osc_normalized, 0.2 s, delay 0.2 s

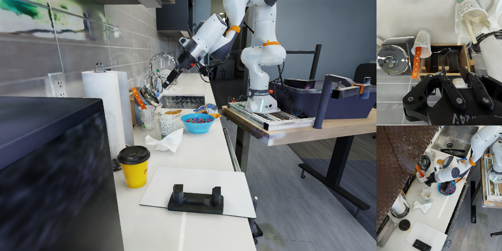R 620 228 246, 63 -22 -75, 33 94 0, 40. Camera 750 1113 380, -24 -91 -34, -97 25 1

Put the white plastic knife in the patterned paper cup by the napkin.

done
